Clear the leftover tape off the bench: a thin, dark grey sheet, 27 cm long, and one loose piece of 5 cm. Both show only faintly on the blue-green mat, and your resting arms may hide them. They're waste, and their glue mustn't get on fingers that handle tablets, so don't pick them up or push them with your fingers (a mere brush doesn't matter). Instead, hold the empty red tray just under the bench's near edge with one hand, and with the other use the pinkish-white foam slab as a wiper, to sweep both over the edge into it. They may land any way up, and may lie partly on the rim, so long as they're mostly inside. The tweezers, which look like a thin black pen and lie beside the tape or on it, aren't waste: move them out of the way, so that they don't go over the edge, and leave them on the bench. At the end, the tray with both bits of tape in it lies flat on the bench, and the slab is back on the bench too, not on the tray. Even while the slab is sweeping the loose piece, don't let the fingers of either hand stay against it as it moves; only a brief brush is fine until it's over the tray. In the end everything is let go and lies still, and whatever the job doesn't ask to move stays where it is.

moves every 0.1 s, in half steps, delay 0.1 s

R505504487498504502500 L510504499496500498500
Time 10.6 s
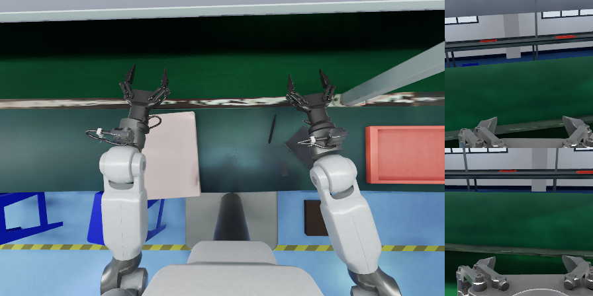C588 R557664311487529595599499514090e595647151 L446654314511523597599503488089e430655155

R509506477497508506500 L520508496492502497500
R515514454493516513500 L539508493485504494500e482500518
R521520437490524517500 L551512492479504490500e477500527
R511516452491516513500 L538504496487504495500
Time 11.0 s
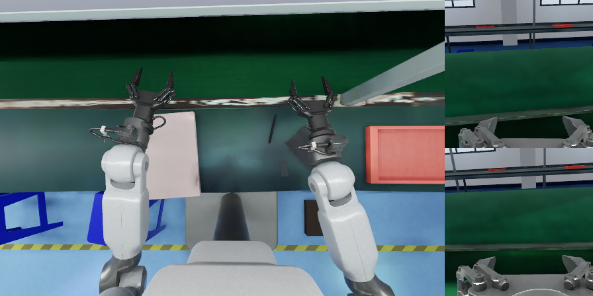C588 R560666305494531595600504505090e591647145 L451657312513532594599498487089e428655158

R511514452493516513500 L538504496487504495500
R524516443492522515500 L547516492479504492500
R514518446491518513500e483484456 L546508495485506496500
R516516446491520513500e489480459 L543514493484508498500
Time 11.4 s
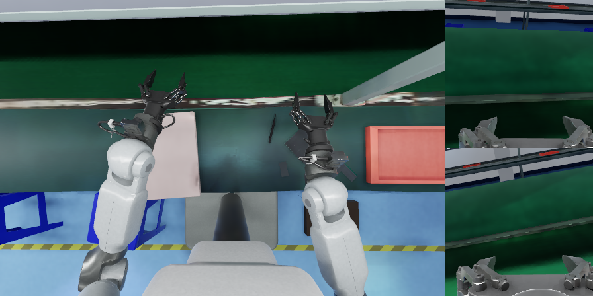C588 R564669294503536593599514491090e583645134 L459659311517542589598490486089e415652166

R517518438490522515500 L555518490479506492500e420460572
R510516446492516515500 L538510496485504496500
R516516448491516513500e500474462 L543512493483506494500
R529518440491520513500e511466460 L549518490479504492500e466472568
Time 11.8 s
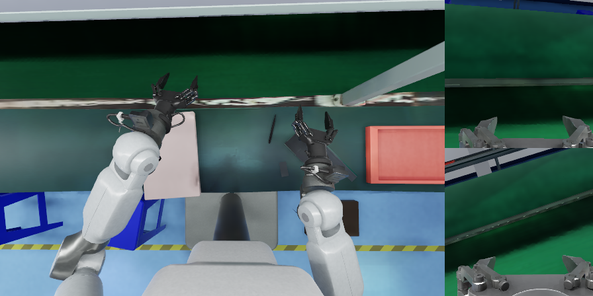C588 R567672284512542590595523476090e579641126 L469662309523553582597483484089e402646177

R518514450493512509500 L538510498486504498500
R529514452491502505500 L538514496485504496500
R547510450490498503500 L543518493481504492500e490482554
R555510451492498499500e552438462 L542514495483504494500e488480556
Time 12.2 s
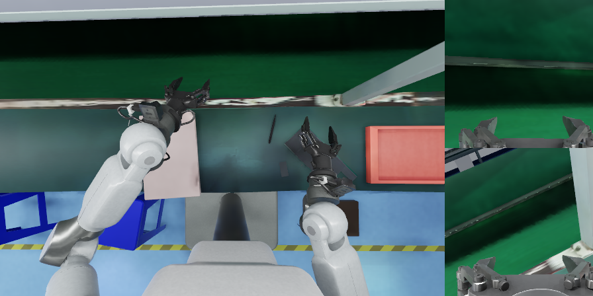C588 R573675274515548586591528469090e582634119 L478666307529562573596475484089e399642188

R555510453492494497500e558430465 L534512498483504496500
R557508455491488495500 L540514495483504494500
R565508456491488495500 L540514495483504494500e505488546
R545506469494492497500 L526512497490502497500e490478537
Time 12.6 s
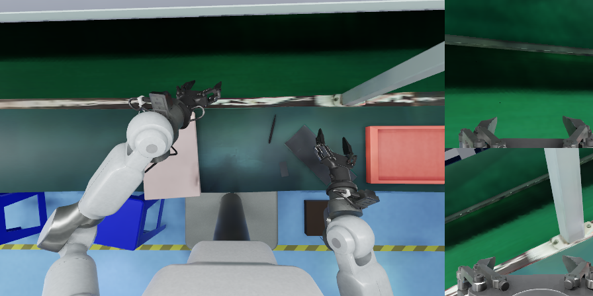C588 R583676265510553584593526473090e592621112 L487669305534569563594468484089e400640197

R547508468493492495500 L520510502490502497500
R552510462492488497500 L534516494483504496500
R569514454489488495500 L540514495483502494500e509486545
R549510468493494495500 L526508497489502495500e489472540
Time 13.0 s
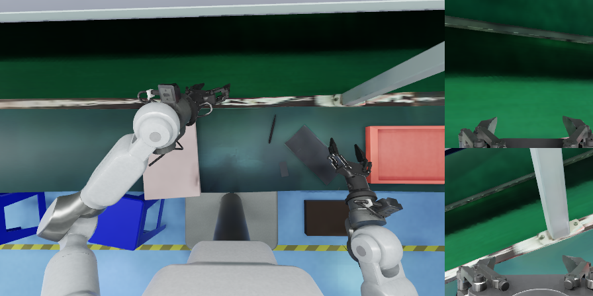C588 R593677258504556583595524479090e597609107 L494671304538574555592463486089e401639205

R546510466493494495500 L518510500490502499500
R550508462494488497500 L534514494485502496500
R569512454491488495500 L543516493483504494500e509482543
R549510468493494495500 L524512497490502497500e490468539
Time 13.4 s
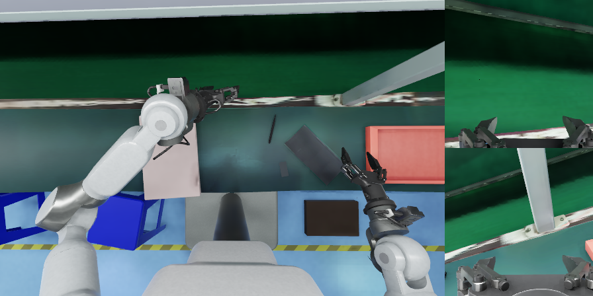C588 R602678252499559581597521485090e600599105 L501673302542578547590458488089e402636211

R549508468493494495500 L518514498494504501500
R550508464492490497500 L533520486492506501500
R569512456489490495500 L542522483492506503500e512484537
R545508471494492497500 L527514489496504502500e496470537
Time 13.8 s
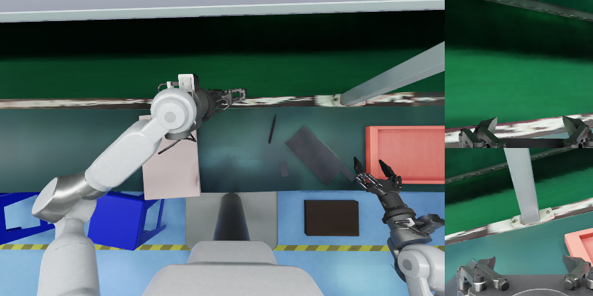C588 R612680245496563578598519490090e603591104 L507676300544580541590457488089e403633217

R547508468494492497500 L523518487501506506485
R552508464492490497500 L530528478503510512485
R571510455491490495500 L543532469503512512489e518486532
R545508471494492497500 L526520481503506508500e502474534
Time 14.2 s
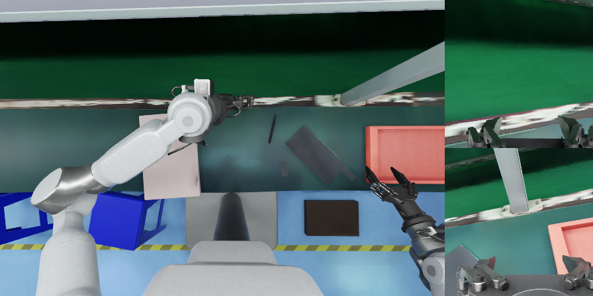C588 R621681238491567574599517497090e606585105 L514681296542582539591462483077e405630223

R549512474493496495500 L524520483505508509488
R555512473492494497500 L533528474506510513488
R573514467491494495500 L544534465506512513492
R548508480493496495500e511496509 L526520479503508508500e513482529
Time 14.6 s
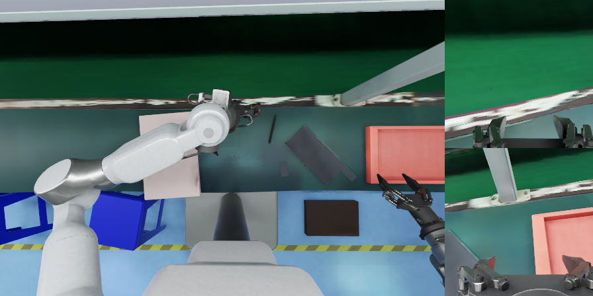C588 R632683232489570570599515501090e609581106 L520686291538584540592470476065e409628228

R547512487493498495492 L522522479503506510488e514476533
R557514489493498495492 L528524483508508513488
R575518487493500491495 L544534465506512513492
R548510494495500495500 L524522479503508510500
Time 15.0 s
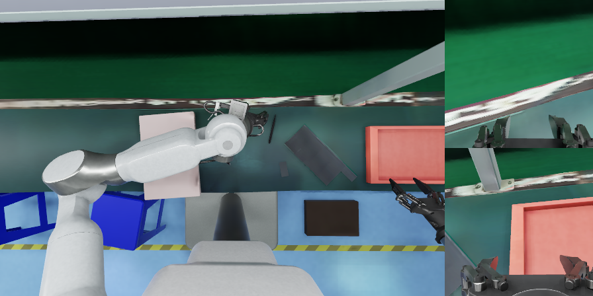C588 R643686228491574566599511501083e612580109 L527690286534585540593478470054e414627233

R546510495495500495494 L524524479503506510488e525490523
R560514493493500493494 L530528478507508511488e537490528
R573518489491500493500 L542532467508512513492
R546512497495500495500 L522522481503508510500
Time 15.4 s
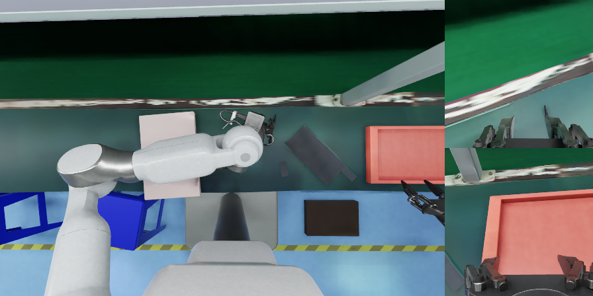C588 R654689226495577563600507501078e616580112 L533696281530586542592486463042e421627237

R542510497495500495495 L522518483503506508488
R542512495495500495495 L520522486505506509488
R544512495495500495500 L528520479503508508492e535490520
R534508498 L516518486503504508500e527484521
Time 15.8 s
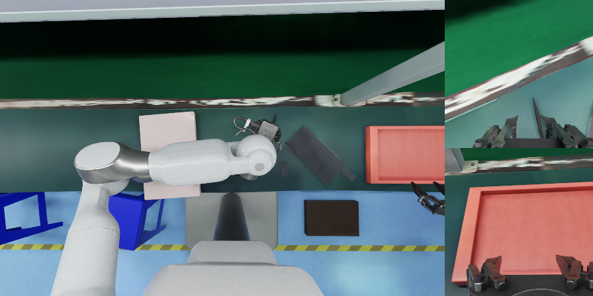C588 R663691225498580560600503500074e620580116 L538700277527586543591493458031e428628239

R528506499498498498500 L513512494505504505500
R520506498 L509510493
R514504500498500498500e502510504 L507508495500502504500
R514506500 L509506495500502504500e517492510
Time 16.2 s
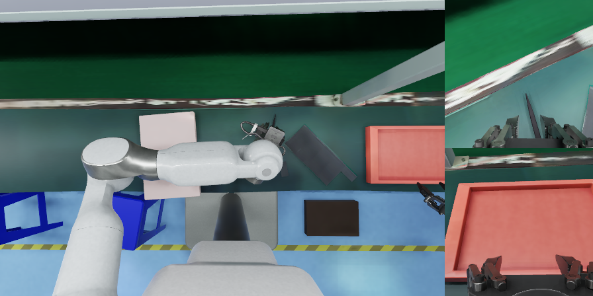C588 R669692224499581559600501501074e622580118 L541702275525586544590497456030e433627241

R514502502500500498500 L509508493502502504500e516490512
R516504498 L506506497502502504500
R514504500498500498500 L507508495502504504500
R510504499 L506504497
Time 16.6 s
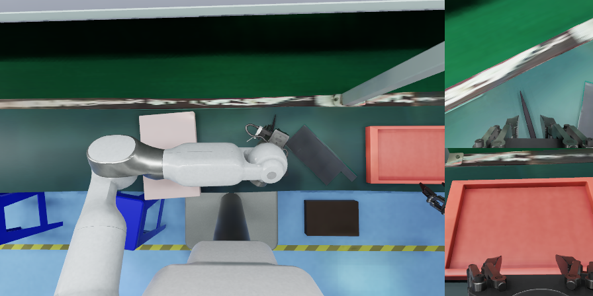C588 R671693224500581558600500501074e622581119 L543703274524587544589499455030e435626243

R504502502 L502504498
hold
hold
hold
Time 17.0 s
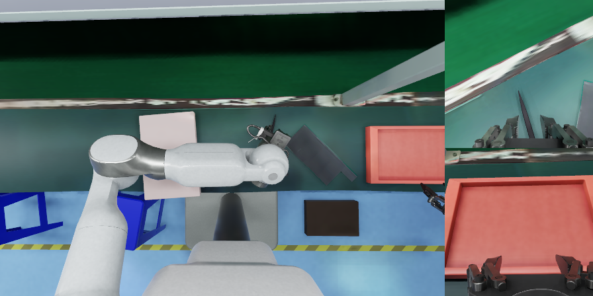C588 R672693223500582557600500500074e623581120 L543704273523587544589500454030e436626243

hold
L500506500
L500512500
L500512500
L502512500
L502512500
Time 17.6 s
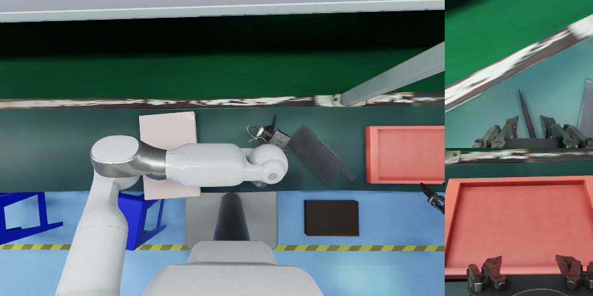C588 R672693224500582557600500500074e623581120 L543706273523587545589500454030e437626242

L502510500
L500510500
L502512500
L500512500
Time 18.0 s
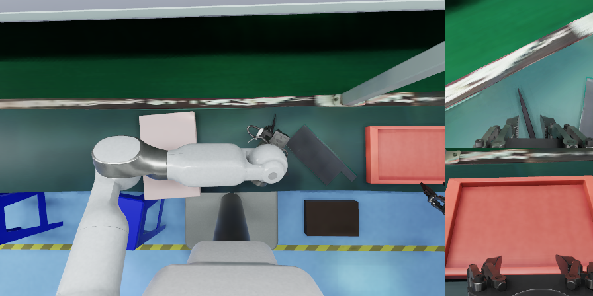C588 R672693224500582557600500500074e623581120 L543708273523586545589500454030e437627242

L500512500
L500512500
L502510498
L502510500
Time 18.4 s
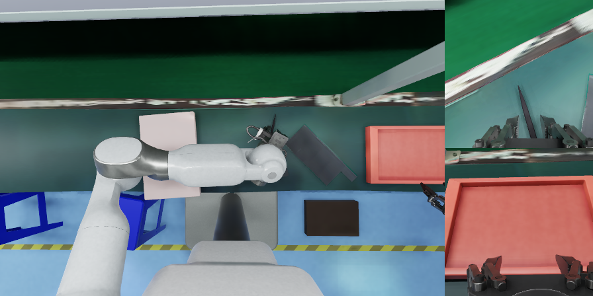C588 R672693224500582557600500500074e623581120 L543710273523587545589500454030e437627241

L502514500
L500512500
L500510500
L502508500
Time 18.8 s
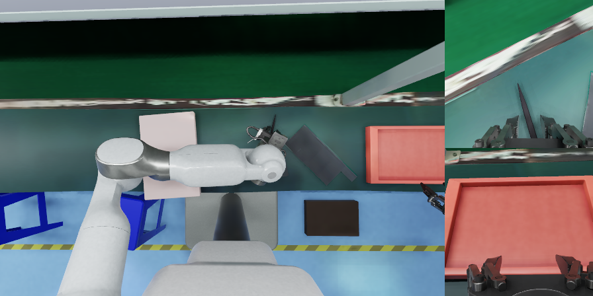C588 R672693224500582557600500500074e623581120 L543712273523587545589500454030e438628241

L500510500
L502510500
L500510500
L500500500
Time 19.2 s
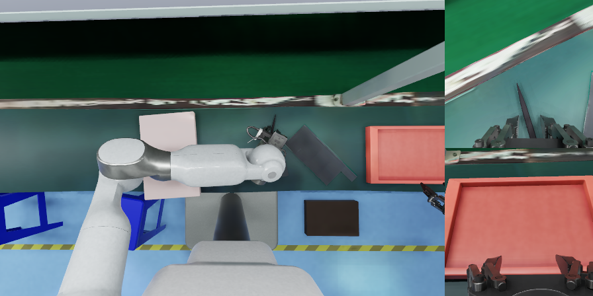C588 R672693224500582557600500500074e623581120 L544713274523586545589500454030e438628241

L500500500
hold
hold
L500500500500500500470
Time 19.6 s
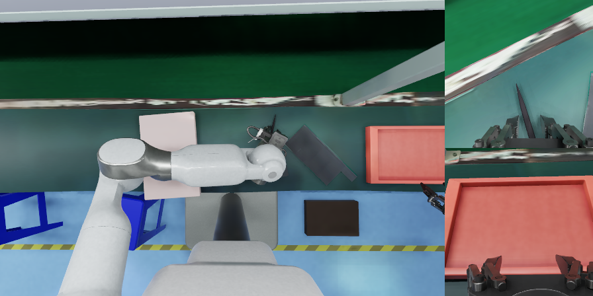C588 R672693224500582557600500500074e623581120 L544713274523586545589500454030e438628241

L500500500500500500470
L500500500500500500482
L500500500500500500490
L500500500500500500490
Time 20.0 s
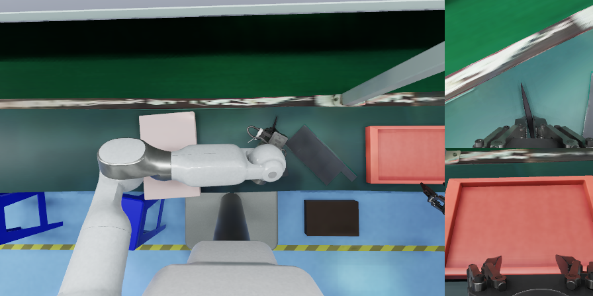C588 R672693224500582557600500500074e623581120 L544714274523586545589500454011e438628241

L500500500500500500490
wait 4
L494488501
L486476502
L462468506502494498490
L443468509504490498490
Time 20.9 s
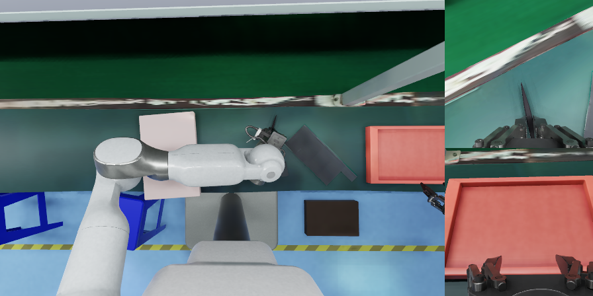C588 R672693224500582557600500500074e623581120 L541711274523586545589500454011e436628241

L456478505502494500490
L458486503502494498490e458504483
L440492507504492498490e445508474
L424500505502488500490
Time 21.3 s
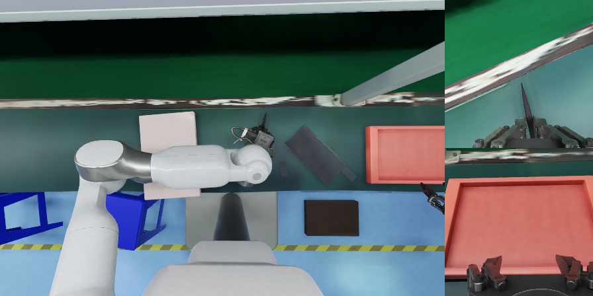C588 R672693224500582557600500500074e623581120 L533707275522585547591500458011e428627240

L458496501502492498490
L460496503502494498490
L442498505502492498490
L428500508502488498490
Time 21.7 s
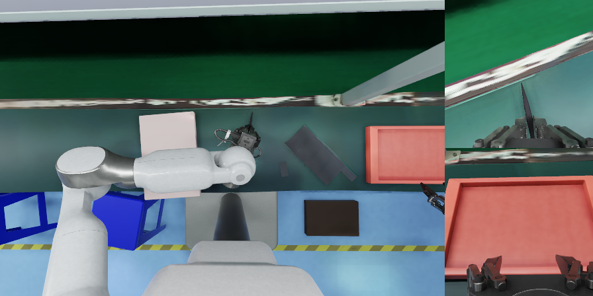C588 R672693224500582557600500500074e623581120 L519708276518585550594501465011e417626235

L436508505502490498490
L440516505502492498490
L458524501e470506471
L478526499e485512476
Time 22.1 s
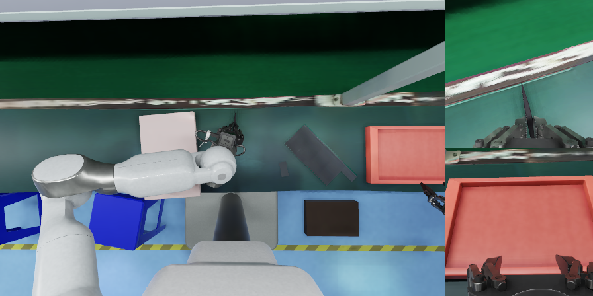C588 R672693224500582557600500500074e623581120 L506710278516584552596500471011e407624230

L490518499500500500515
L490510503502500502515
L496500502500500500512
L498496498
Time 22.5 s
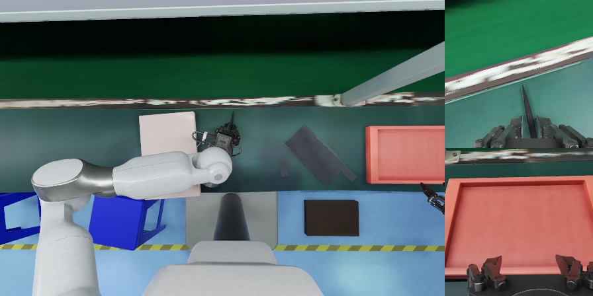C588 R672693224500582557600500500074e623581120 L504713278516584552596500471022e405626228

L498474500
L500454502
L503448506
L502454504
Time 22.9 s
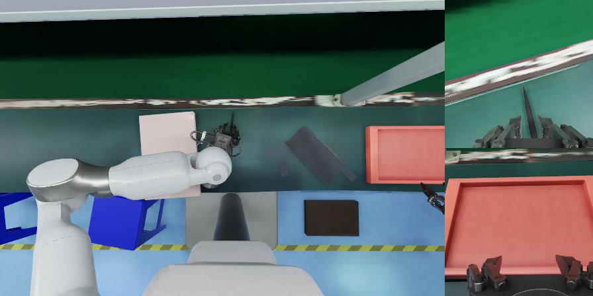C588 R672693224500582557600500500074e623581120 L503708278515584552596500471024e404624228

L500474502
L500488502
hold
hold
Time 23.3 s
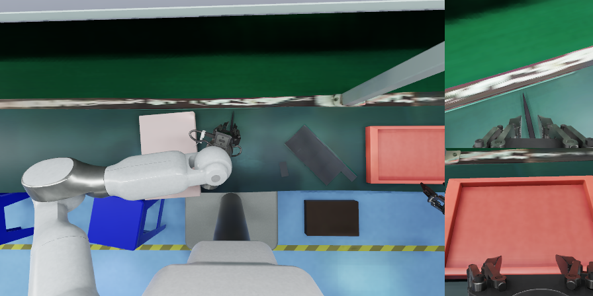C588 R672693224500582557600500500074e623581120 L503704278516584552596500471024e403623229

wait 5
L489498493504500496500
L476494487507500491500
L458494469512500484500
L449490460516502478500
